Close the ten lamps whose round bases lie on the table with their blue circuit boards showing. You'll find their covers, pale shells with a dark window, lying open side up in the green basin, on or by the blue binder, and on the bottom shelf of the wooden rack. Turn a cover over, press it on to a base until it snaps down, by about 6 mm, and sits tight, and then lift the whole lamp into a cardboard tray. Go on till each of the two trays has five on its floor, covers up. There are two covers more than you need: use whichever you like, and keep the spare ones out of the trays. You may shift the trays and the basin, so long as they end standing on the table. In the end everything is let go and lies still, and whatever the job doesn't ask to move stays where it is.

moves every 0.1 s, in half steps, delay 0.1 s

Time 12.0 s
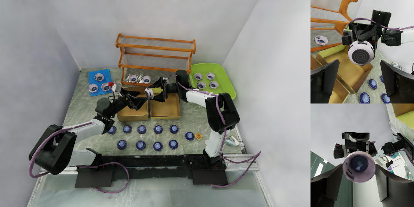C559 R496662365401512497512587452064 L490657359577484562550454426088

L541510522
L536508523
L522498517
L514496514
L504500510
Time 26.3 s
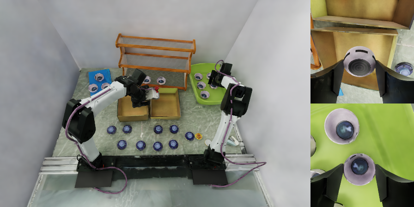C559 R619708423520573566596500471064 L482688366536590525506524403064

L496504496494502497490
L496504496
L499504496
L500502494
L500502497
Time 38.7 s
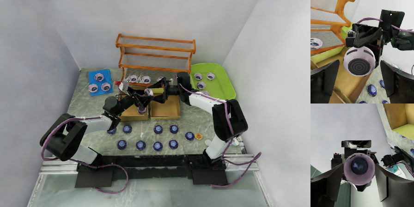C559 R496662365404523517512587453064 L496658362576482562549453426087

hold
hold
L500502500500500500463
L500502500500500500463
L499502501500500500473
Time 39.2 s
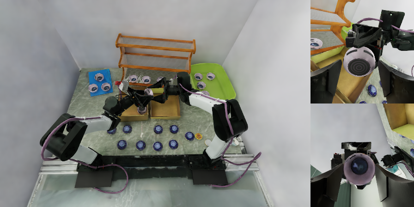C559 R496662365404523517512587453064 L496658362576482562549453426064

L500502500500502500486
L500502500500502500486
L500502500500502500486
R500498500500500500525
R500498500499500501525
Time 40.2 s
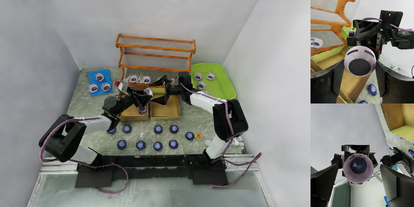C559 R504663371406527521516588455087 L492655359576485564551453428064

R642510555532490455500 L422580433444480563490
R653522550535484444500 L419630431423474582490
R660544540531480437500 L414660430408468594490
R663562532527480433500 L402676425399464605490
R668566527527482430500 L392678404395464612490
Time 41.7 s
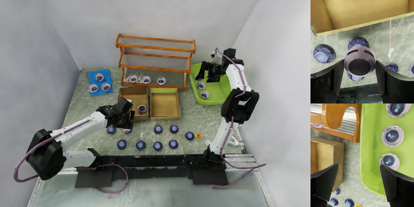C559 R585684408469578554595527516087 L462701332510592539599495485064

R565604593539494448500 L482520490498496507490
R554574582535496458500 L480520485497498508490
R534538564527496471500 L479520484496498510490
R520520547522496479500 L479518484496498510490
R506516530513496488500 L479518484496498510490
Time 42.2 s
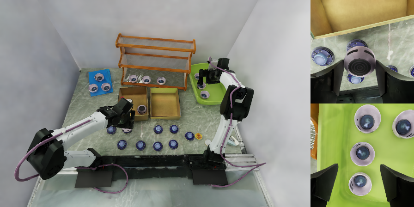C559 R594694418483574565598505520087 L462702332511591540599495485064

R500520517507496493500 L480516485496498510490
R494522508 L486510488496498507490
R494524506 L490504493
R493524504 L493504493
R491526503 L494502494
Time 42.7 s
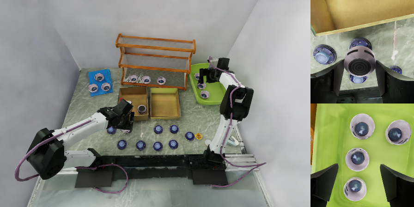C559 R595694420485572568598501521087 L460704331507592539599498486064

R493524501 L496502496
R494520500 L497502497
R497508500
hold
R501494501
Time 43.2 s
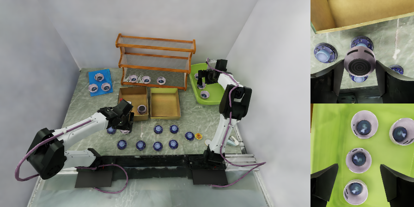C559 R594698420484573567597501522087 L460704330506592538599499486064

R500494500
R500496500
R500496500
R500496500
R500496500
R500496500
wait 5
R500496500
hold
hold
hold
hold
R499502501 L503502503
R497508503 L506506506
R494522506 L510514513503500500490
R491536508 L514520520
R493548510 L514526523503498500490
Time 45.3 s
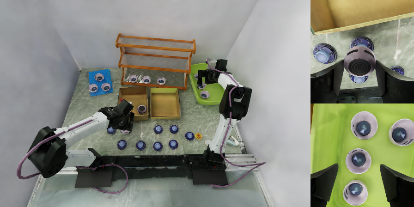C559 R593697421484572568597500522087 L460706331505593537599500486064

R491562508 L512528524501498501490
R496564507 L508526517500498503490
R497558506 L504524513499498504490
R497544506 L503522509499500504490
R497534506 L500522506497500506490
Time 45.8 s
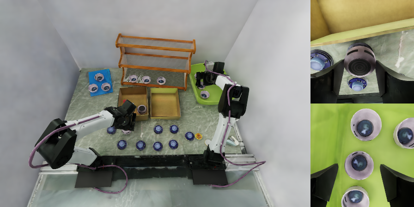C559 R593704422484572567597500523087 L461712332503594533599502486064

R497530503 L497522503497500506490
R499530501 L494522497496498507490
R499530499 L492522491493498507490
R497530497 L485528484491500508490
R497530497 L482532478489500508490
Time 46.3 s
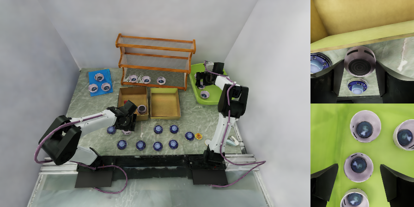C559 R593704422484571568597500523087 L461714332501595532599503486064

R497530497 L478536474487500510490
R497526497 L479536473487500510490
R497518497 L481536474487500510490
R499504501 L481534474487500510490
R500496503 L481534474487500510490
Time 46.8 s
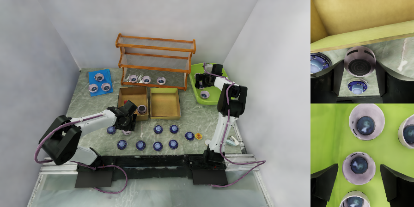C559 R592708422484573567597501522087 L461714332501595531599503486064

R500494503 L481534474487500510490
R500494503 L481534474487500510490
R499496501 L481534474487500510490
R500496500 L481534474487500510490
R500496500 L481534474487500510490
R501496501 L481534474487500510490
R501496501 L481532474487500510490
R501496501 L481532474487500510490
R501496501 L481532474487500510490
R501496501 L481534474487500510490
R501496501 L481534474487500510490
L479532476487500510490
R501496501 L479532476487500510490
L481532474487500510490
L481534474487500510490
L481532474487500510490
R500496500 L481532474487500510490
L481532474487500510490
L481534474487500510490
L481534474487500510490
L481534474487500510490
R500496500500500500463 L485524478490500507490
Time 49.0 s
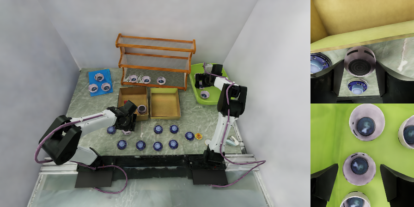C559 R592708422484573567597501522082 L461714332501595531599503486064

R501496501501500499463 L486516483494500506490
R500496500500500500473 L493484487501502501490
R500496500500500500487 L497454491509506495490
R501496501500500500487 L499404496516522493490
R501494501500500500487 L501358504521538491490
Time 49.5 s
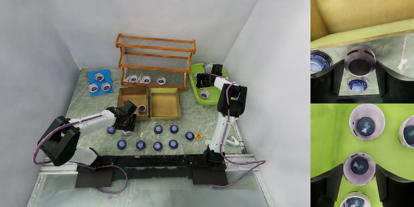C559 R592708422484573567597501522064 L460710331503594534599502485064

R501480501 L508340523518560496490
R501466501 L513338543514576503490
R497430500 L518384568507588513490
R496398499500502503490 L519428587502596520490
R486358488497502508490 L535480614501602521490
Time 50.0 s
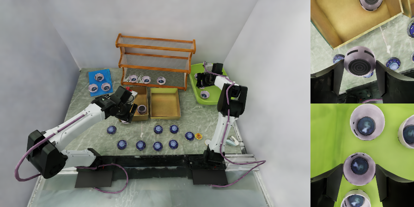C559 R592705421484574565597502522064 L464684342518590540586505450064

R478328480493502515490 L548504634504604518490
R457326455487502524490 L559510651508606514490
R435344429480502534490 L563504661511606509490
R405394392469502540490 L561498653513600504490
R381432370464502543490 L555494638511594503490
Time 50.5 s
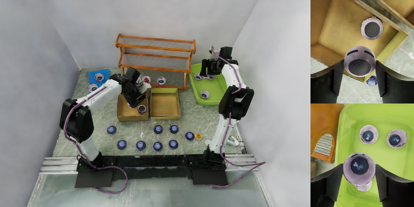C559 R586672416477574563597514519064 L474689375527593525540513409064

R363458357462500545490 L541492597508576503490
R357474351464500543490 L531490564506562503490
R373484365467502540490 L518488527501544501490
R389488382471504536490 L511484512501530499490
R420494416478506529490 L507484504500520497490
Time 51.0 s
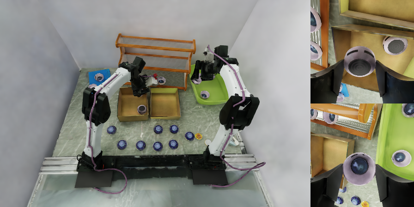C559 R563665394462577551592536515064 L479691387531593519512516402064

R442500439481504524490 L504484501499512496490
R463506461487504518490 L506484503500508494490
R476510473488502514490 L506484503500506494490
R483512477490500510490 L504486501500504494490
R485504484494498508490 L504486501500504494490
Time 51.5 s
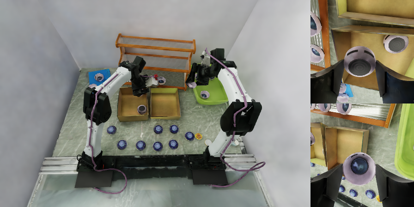C559 R559665389458577548590542511064 L479691387531593518509516402064

R486504486496498507490 L503486503500504494490
R488504484496498507490 L503490503
R488504484496498507490 L503494500
R489504486497498506490
R492502491
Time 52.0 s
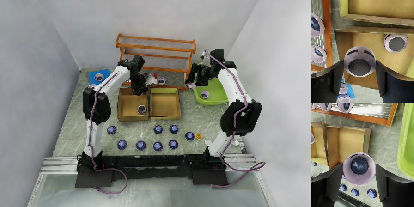C559 R557666388456577547589545510064 L480689387534593517507516402064

R494500497
R499500501
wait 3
L500510500
L500518500497500503490
L500544500491498505490
L500570500487498507490
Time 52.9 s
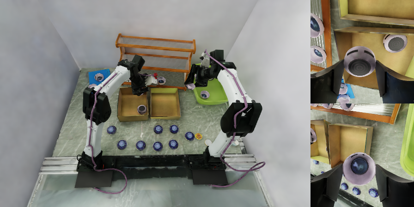C559 R557665387455576546588546510064 L480691387533593516507514401064

L504594501483498508490
L508602503483498505490
L514588506487498501490
L517572509490498496490
L517546509496498493490
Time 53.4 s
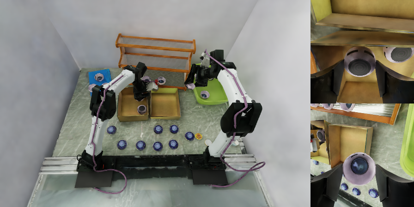C559 R557665387455576547588546511064 L480709387529596505507503400064

L517532509497498494490
L514520506500498494490
L513518504
L508512506
L507510502497496497490
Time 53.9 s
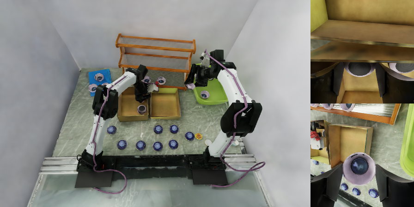C559 R557665387455576547588546511064 L481712388531595505507503400064

L504512499
L504510499
L504504499
L506498500
L506500500
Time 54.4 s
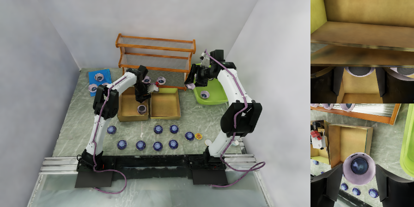C559 R557665387455576547588546511064 L482713388531595504507501400064

L504500501
hold
hold
hold
hold
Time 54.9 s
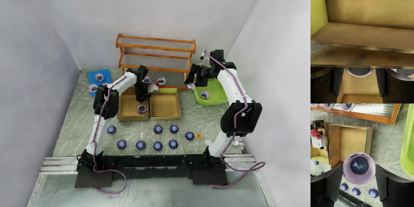C559 R557665387455576547588546511064 L482713388532595504509501400064

L499502501
L499504501
L497508500
L500512500
R490500496496500504490 L500512500499502501514
R480500491493500510490 L499514499499502501510
R451498481484502521490 L499504499500502500509
R424496470475502535490 L499490499503502500500
R393494458466502549490 L500460500509502497500
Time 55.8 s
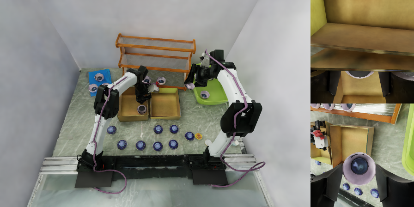C559 R552665386451575544585553506064 L482714388531595503509500400074

R376492452461502557490 L500430500511500495500
R369488451458504563490 L499392493517496483500
R367480454458504566490 L500356486522492471500
R368474455459504567490 L502340465522480448500
R368464458460506569490 L505342456521470430500
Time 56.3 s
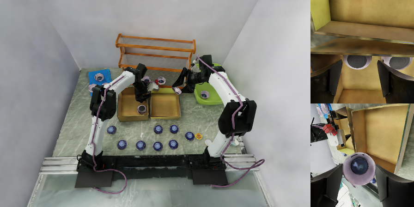C559 R530669377429565527564576485064 L483699383543590510513505401074

R368458458462506570490 L505364445514458411513
R369450459462506570490 L511378445511454398513
R371444463465506570490 L522382445509452388510
R373440466467506570490 L528376448512452383500
R392440474472504563490 L531364451515452380500
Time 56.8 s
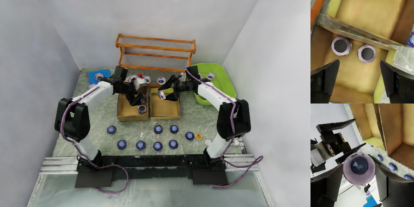C559 R507670368412543518533585460064 L481684367577556531544488411087

R408436480478504558490 L528352454518452380500
R438436493489502544490 L526348455518452380500
R460448499495502532490 L518348449517450379500
R479462501498498521490 L522358459516454390500
R486476500500498514490 L525366471518456400500
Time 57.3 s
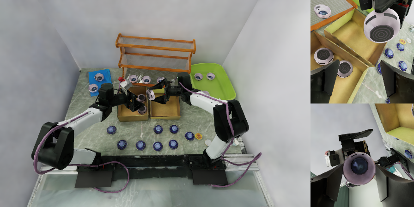C559 R498664366405526520514587452064 L485672359585517550553465423087

R490486496500496508490 L530384491518466424500
R492494494499494504490 L521402513519472445500
R493498493500494503490 L505424528518476466500
R493500493500494503490 L494454528513480479500
R493500493 L491464520512484486500
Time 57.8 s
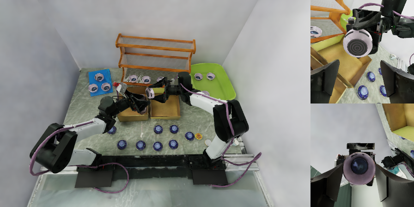C559 R497662366405523519511587453064 L492662358580492560549452427087

R493502496 L491466514512488489500
R496504499 L491468511511490492500
R499506501 L493472510511490492500
R500506503 L493472510511490492500
R500504503 L494474508510492493500
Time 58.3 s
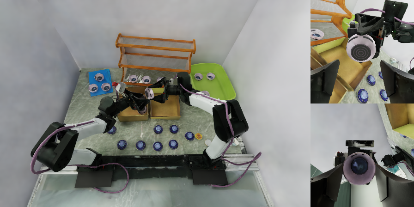C559 R496662365404522517512587453064 L491659359578487562550453427087

L494484506507494496500
L497494503
hold
hold
L500506497
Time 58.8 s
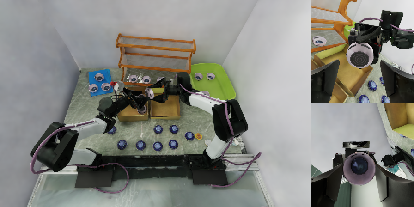C559 R496662365404522517512587453064 L491657360576484563551454427087

L500506497
L500506497
L500506497
L500506497
L500506497
L500506497
L500506497
L500506497
L500506497
L499506499
L499506499
L500504500
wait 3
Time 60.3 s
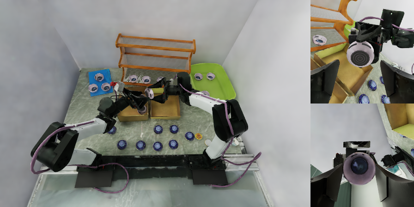C559 R496662365404522517512587453064 L491658360576485563551453428087

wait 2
L506498503
L508500506501502499500
L520502512501502496500
L531502518503504494500
L536494521504504493500
L532478522509502492500
L522462520513500490500
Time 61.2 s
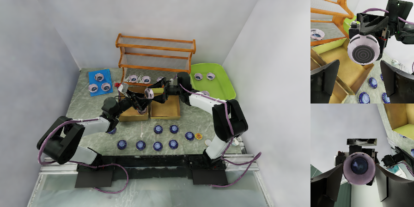C559 R496662365404522518512587453064 L495664361578489561550451428087

L514460517513498490500
L508466514510496490500
L507470513509496492500
L505472511507496493500
L504474513507496493500
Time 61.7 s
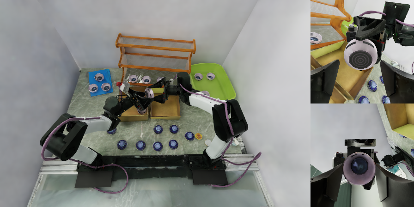C559 R496662365404522518512587452064 L497662361578486561549453427087

L504474513506496494500
L503476511506498494500
L501484507
L500494503
hold
